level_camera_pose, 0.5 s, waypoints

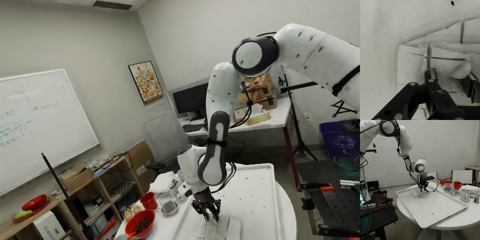R -71 600 647, 1 100 -3, 91 -2 -40, 37. Camera 653, -8 21 98, 94 34 0
R482650412501600497591498460037

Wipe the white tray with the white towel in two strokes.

R487650415500600500590500456000
